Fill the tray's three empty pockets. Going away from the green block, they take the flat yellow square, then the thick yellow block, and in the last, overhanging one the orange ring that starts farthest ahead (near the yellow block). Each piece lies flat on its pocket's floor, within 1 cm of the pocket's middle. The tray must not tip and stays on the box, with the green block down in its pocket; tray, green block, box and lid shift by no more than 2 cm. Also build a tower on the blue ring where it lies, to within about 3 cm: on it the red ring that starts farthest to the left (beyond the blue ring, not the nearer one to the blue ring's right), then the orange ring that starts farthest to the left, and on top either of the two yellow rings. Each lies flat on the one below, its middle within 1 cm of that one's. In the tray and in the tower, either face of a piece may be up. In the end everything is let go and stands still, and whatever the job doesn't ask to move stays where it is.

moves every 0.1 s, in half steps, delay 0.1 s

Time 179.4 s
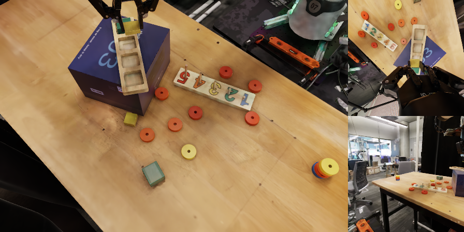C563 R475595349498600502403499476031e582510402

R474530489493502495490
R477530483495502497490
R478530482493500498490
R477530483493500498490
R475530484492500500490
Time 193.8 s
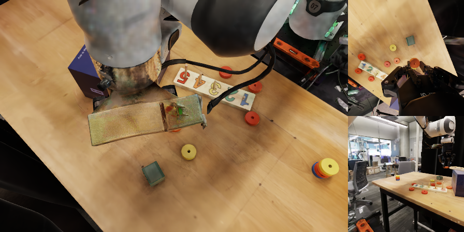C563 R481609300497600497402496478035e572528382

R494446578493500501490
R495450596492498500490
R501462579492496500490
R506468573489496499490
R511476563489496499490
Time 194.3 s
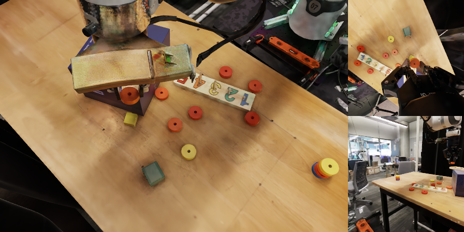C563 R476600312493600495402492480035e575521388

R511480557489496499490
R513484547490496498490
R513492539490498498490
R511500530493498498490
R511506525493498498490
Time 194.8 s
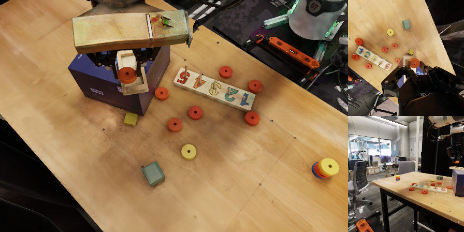C563 R475598321492599492403490479035e578515394

R511504515493496498490
R511504509493496498490
R511504503493498495490
R511506503493498495490
R510508502495498497490
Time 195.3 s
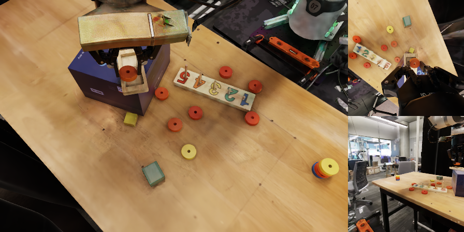C563 R475601324491599491403490479035e579514396

R507508502495498497490
R507504499495498497490
R507498499495498497490
R506496497495498497490
R506494497495498497490
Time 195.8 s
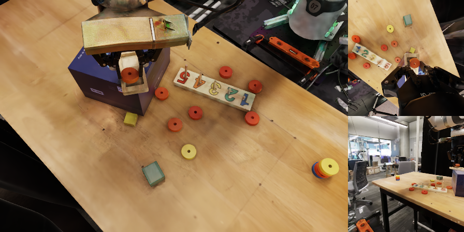C563 R475603324492599491403490479035e579514396

R504494499495498497490
R504494502
R504496502
R506496500
R506498497
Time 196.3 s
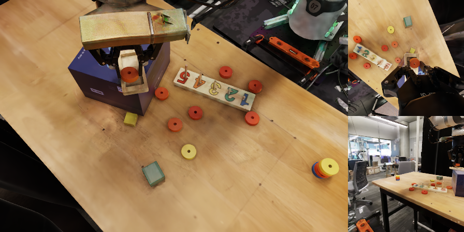C563 R475602325493599489403491479035e579514396

R506500497
R503502497
hold
hold
hold
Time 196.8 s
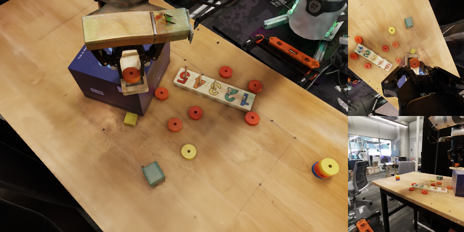C563 R476602324493599488403491478035e579514396

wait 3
R500506500
R500512500
R500514500
R500514500
R497514500
R497512500
R497512500
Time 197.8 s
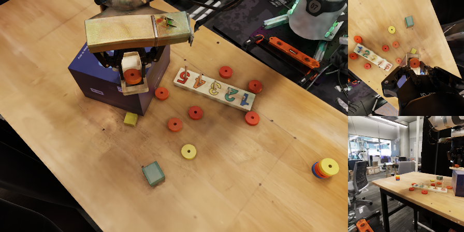C563 R476604325493599488403491478035e579514397

R499508501
R499506501
R501504504
R502504509
R504502507
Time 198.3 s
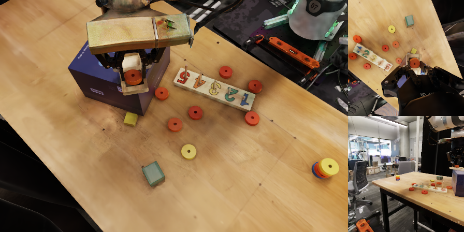C563 R476605325493599488403491479035e579514397

R503500506
R503498503
hold
hold
hold
R501500501501498501516
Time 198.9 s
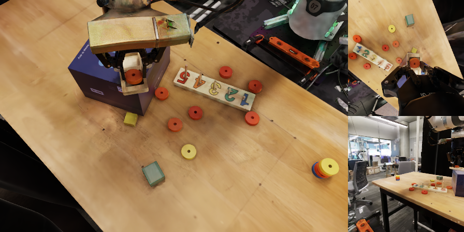C563 R477606325493599488403491479035e579514397

R501500501501498501516
R501500501501498501516
R501500501501500501510
hold
hold
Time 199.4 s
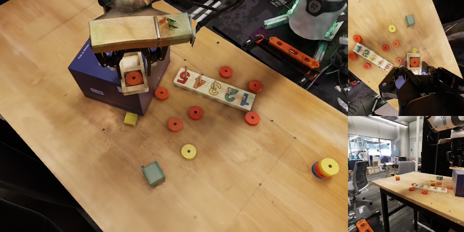C563 R477606326493599488403491479051e580513397

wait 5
R499480499
R497460497
R494458484504502502500
R493460474508504500500
R487484450518512500500
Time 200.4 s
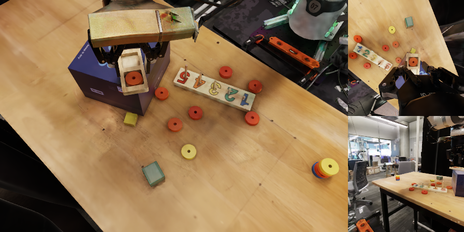C563 R477601324491599488403489478051e580513397

R480508429528518502500
R473522428528518502500
R463546423531520502500
R456558427534522502500
R454570442535524503500
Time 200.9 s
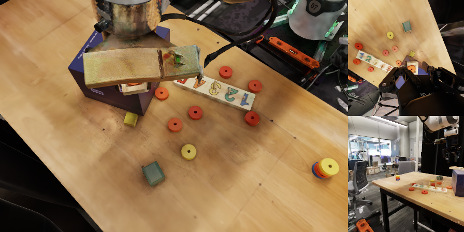C563 R477601314489599503402490483051e577520388

R454578452535522506500
R463590477536524508500
R469594498536524508500
R475588509534522508500
R478576514528518507500
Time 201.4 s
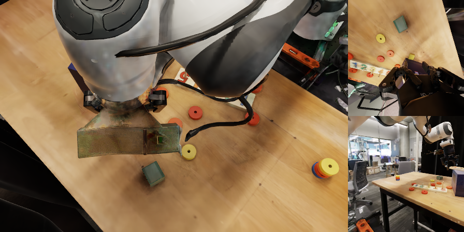C563 R474616309488596525401489493051e570539373

R482560516521514505500
R486548515517512504500
R491536514514510504500
R492528512511508503500
R495524510510506502500
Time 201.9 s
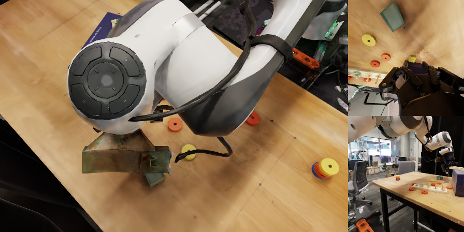C563 R472627312488593535401487498051e567550369

R498522510510506502500
R498522510510506502500
R498522510510506502500
R498524510510506502500
R498518507508506500500
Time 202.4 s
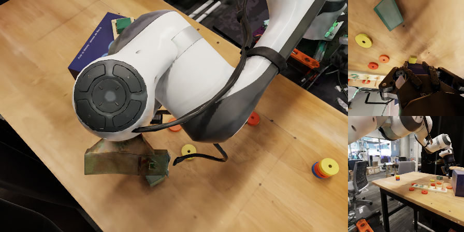C563 R471630313487592538401486499051e567552368

R500514506507506502500
R498508504506504500500
R500506503506504500500
R500504503506504500500
R500506503506504500500
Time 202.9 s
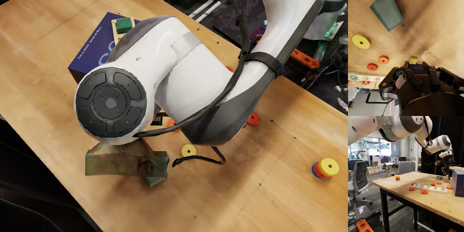C563 R471632314488591540401486500051e567554367

R497506500
R496502496
R496498496
R497494497
R499494499
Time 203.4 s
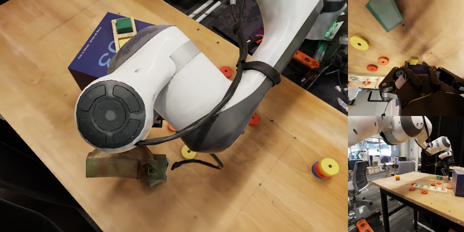C563 R471633314488590542401486501051e566557366

R500496500
hold
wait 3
R500510506
R500516508
R498520513
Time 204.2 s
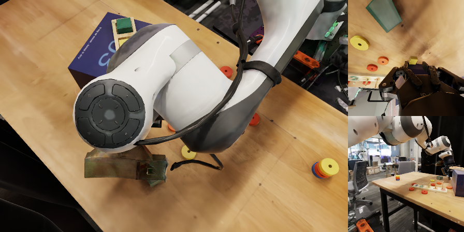C563 R471633314488590542401486501051e566558366

R497520511
R495520510
R493520507
R494518505
R493516504
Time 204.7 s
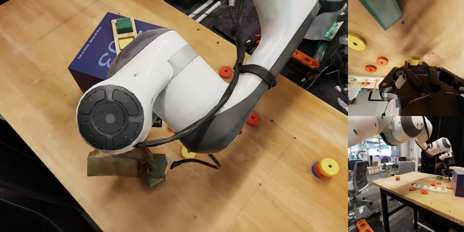C563 R471636316489589543401487502051e566558366

R494512503
R494508503
R496506501
R496504501
R496502501
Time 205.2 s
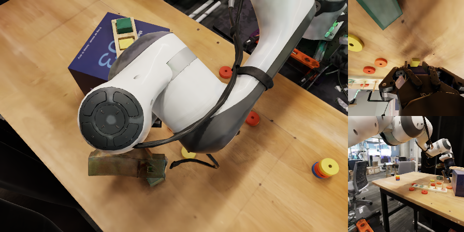C563 R471637316489589543401487502051e566558367

R496502501
hold
R501496501
R504494502
R504494499
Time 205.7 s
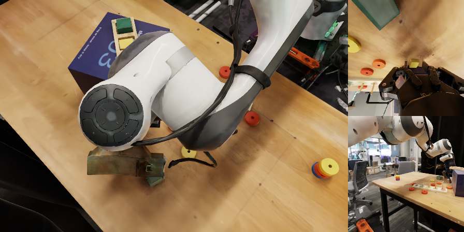C563 R470638316488590542401486501051e566557367

R504498499
R503502497
R503504497
R500504497
hold
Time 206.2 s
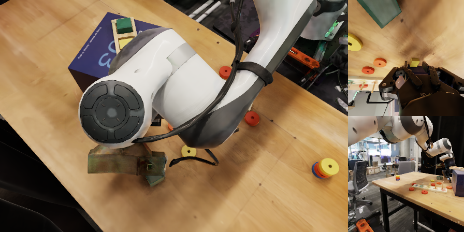C563 R471637316488590542401486502051e566555367

hold
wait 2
R499500499500500500460
R499500499500500500460
R499500499500500500460
R499500499500500500462
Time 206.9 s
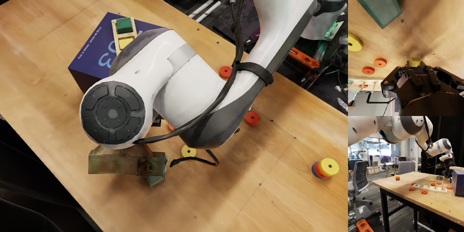C563 R471637316488590542401486501033e566555367

R499500499500500500472
R499500499500500500473
R499500499500500500473
R499500499500500500473
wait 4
R501462483497498503490
R505424466496496504490
R504388453493492507490
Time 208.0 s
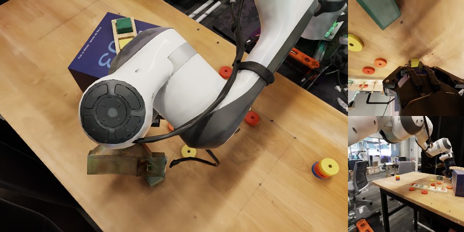C563 R470636315487590541401485501027e566555367

R508366449490488507490
R511362455490484507490
R512368465490484507490
R513386488496484501490
R514404506501486499490
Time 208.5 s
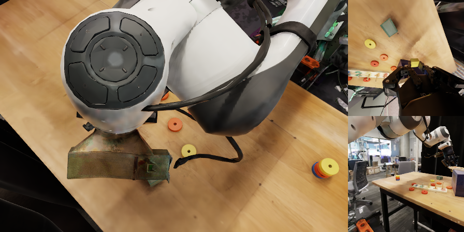C563 R469613305478592531402478497027e568550368

R517422531506486492490
R519434548511486488490
R520442568514486482490
R521448586517486477490
R522454588516486475490
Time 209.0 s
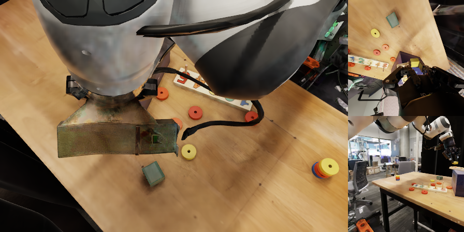C563 R470599310480592532402482490027e570543370

R522466593514486474490
R526476595513486475490
R530486581511488479490
R531500574508488482490
R533508567506488486490
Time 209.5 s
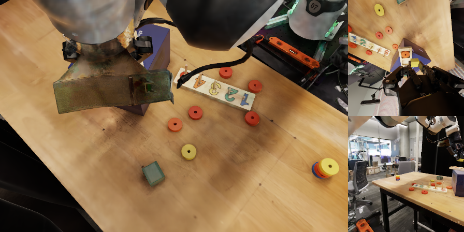C563 R470594325488592538401494484027e569538375

R529512560503490489490
R526518550500490492490
R520520541500492494490
R519520534499492496490
R518518529499492496490
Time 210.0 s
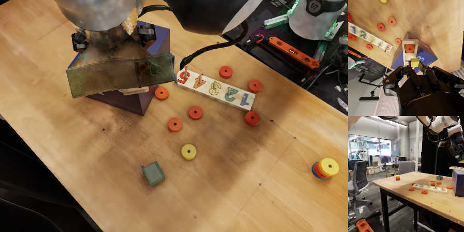C563 R471597332491591540402499481027e571531379

R517516525500494497490
R516514526500494497490
R514514525499494499490
R513512523499494499490
R513506521497494497490
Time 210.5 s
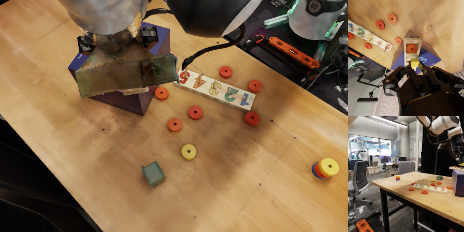C563 R472600335491591540402499480027e572529380

R513502518
R512498513
R512498513
R512498511
R512498511
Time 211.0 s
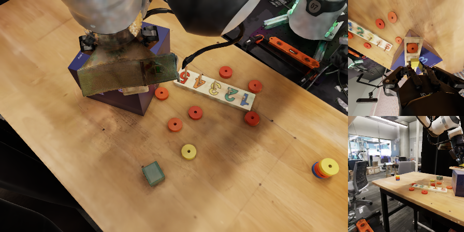C563 R472601336491591540402499480027e573528381

R512500511
R512504511
R508508509
R504510504
R501508501
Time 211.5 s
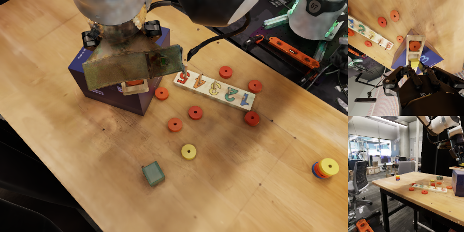C563 R473600337491592539403500478027e574525383

R499504499
hold
R497498497
R497498497
R497498497
R497498497
R497498497
R497498497
R497500497
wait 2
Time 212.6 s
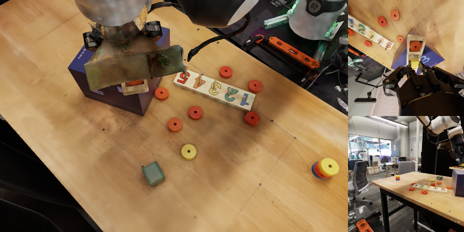C563 R474601337491592539403500478027e574525383

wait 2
R500508497
R500514497
R499520496
R499526496
R497528497
R497522497
R499516499
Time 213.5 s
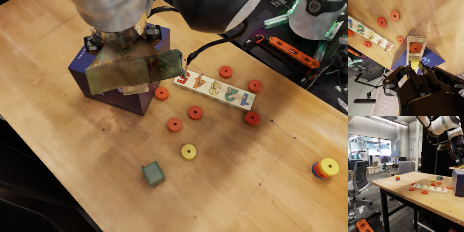C563 R473603337492592539403501477027e574526382

R501510499
R501508499
R501506499
R501506499
R501506499
R503506500
R501506501
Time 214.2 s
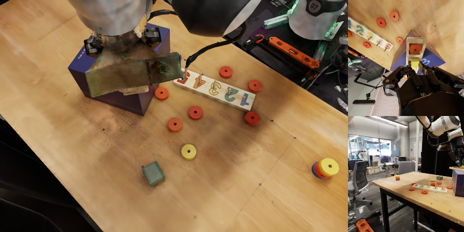C563 R473604337491592539403501477027e574526382

R501504501
hold
hold
hold
hold
R500498500501500501514
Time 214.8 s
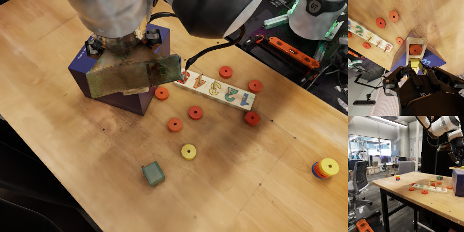C563 R473605337492592539402500478027e574526382

R500498500501500501513
R500498500501500501512
R501498501500500500505
hold
hold
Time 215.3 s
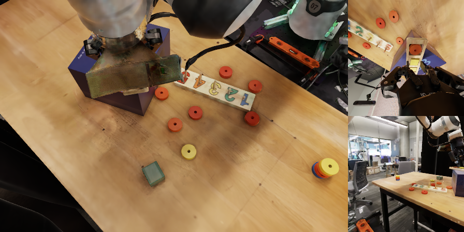C563 R473605337492592539402500478039e574526382

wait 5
R501468501
R501438501
R501410501
R503394503
R504420502
R503452500504498496500
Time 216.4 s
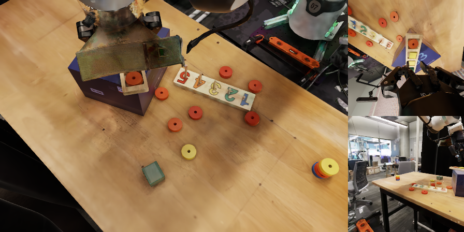C563 R473594337490592538402498479039e575524383

R503482500504496496500
R501498499506496495500
R500500500506496495500
R500500500504496496500
hold
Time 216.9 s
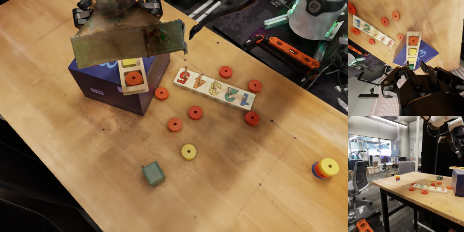C563 R474590337491592538402499479039e575524384

R496500498
R496500498
R496498498
hold
hold
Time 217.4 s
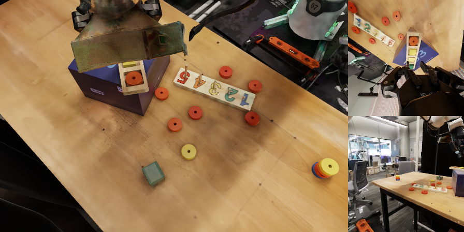C563 R473590337491592539403500478039e574525383

hold
hold
hold
hold
hold
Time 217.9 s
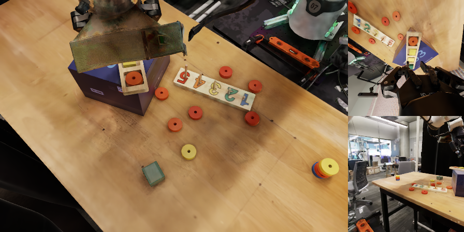C563 R473590336491592539403500477039e574525383

hold
hold
hold
hold
hold
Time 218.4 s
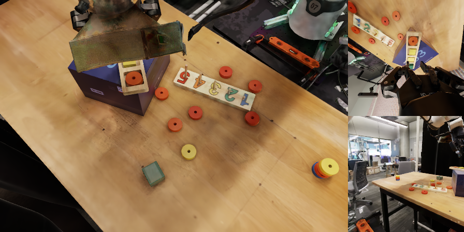C563 R473590337491592539403500478039e574525383

hold
hold
hold
hold
hold
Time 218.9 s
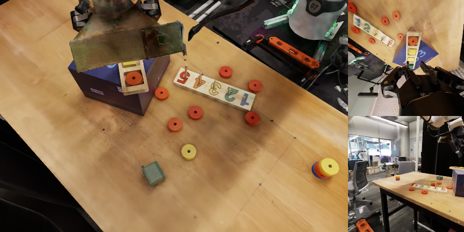C563 R473590337491592539403500478039e574525383

done
